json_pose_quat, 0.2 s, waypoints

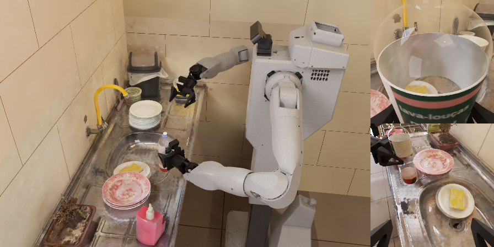R 495 -37 313, 37 81 -45, 92 -39 6, 88. L 518 243 206, 72 -69 -10, -69 -72 3, 60. Base. Head 0 44. Camera 233 1597 1315, 11 -82 -56, -99 -14 0
{"right": {"position": [0.495, -0.037, 0.313], "rotation": [0.270, -0.701, -0.484, -0.449], "gripper": 0.088}, "left": {"position": [0.518, 0.243, 0.206], "rotation": [0.260, 0.692, -0.266, 0.619], "gripper": 0.060}, "base": [0.000, 0.000, 0.000], "head": [0.000, 0.772]}

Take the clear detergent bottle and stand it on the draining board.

{"right": {"position": [0.495, -0.038, 0.313], "gripper": 0.090}, "left": {"position": [0.515, 0.271, 0.206], "rotation": [0.226, 0.704, -0.225, 0.634], "gripper": 0.019}, "head": [0.000, 0.779]}
